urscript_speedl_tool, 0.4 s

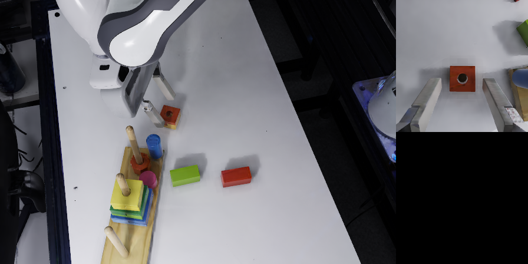R -74 765 488, 38 92 -11, -27 0 -96, 60. Camera 815, 0 87 49, 100 0 0

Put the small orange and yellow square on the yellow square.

speedl(in_tool([-0.009, 0.003, 0.034, 0.00, 0.00, -0.01]), a=5)
rq_move(56)
